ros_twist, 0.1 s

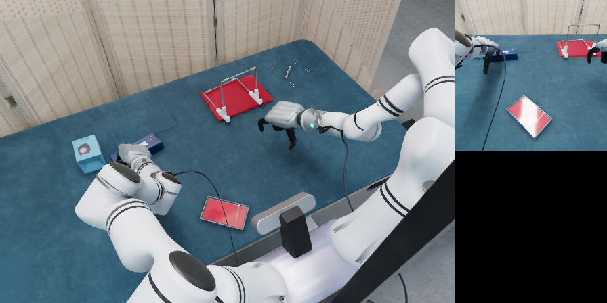R 411 -225 95, -12 28 -95, 92 39 0, 98, tips -23 72 133, -35 158 136, -34 87 88, -48 86 75, -63 84 62. L 524 188 24, -9 1 -100, 98 -16 -9, 99, tips 13 75 133, 27 165 136, 35 91 91, 42 91 65, 60 93 55. Camera -133 231 940, 53 -28 -80, -46 -89 1

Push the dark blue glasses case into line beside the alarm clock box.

right_twist: {linear: {x: -0.004, y: 0.004, z: -0.002}, angular: {x: 0.00, y: 0.00, z: 0.00}}
right_gripper: {position: 0.104}
right_thumb: {thumb_x: 0.000, thumb_y: 0.000, thumb_z: 0.000}
right_index: {index_x: 0.000, index_y: 0.000, index_z: 0.000}
right_middle: {middle_x: 0.000, middle_y: 0.000, middle_z: 0.000}
right_ring: {ring_x: 0.000, ring_y: 0.000, ring_z: 0.000}
right_little: {little_x: 0.000, little_y: 0.000, little_z: 0.000}
left_twist: {linear: {x: 0.019, y: 0.032, z: -0.002}, angular: {x: 0.00, y: 0.00, z: 0.00}}
left_gripper: {position: 0.104}
left_thumb: {thumb_x: 0.000, thumb_y: 0.000, thumb_z: 0.000}
left_index: {index_x: 0.000, index_y: 0.000, index_z: 0.000}
left_middle: {middle_x: 0.000, middle_y: 0.000, middle_z: 0.000}
left_ring: {ring_x: 0.000, ring_y: 0.000, ring_z: 0.000}
left_little: {little_x: 0.000, little_y: 0.000, little_z: 0.000}
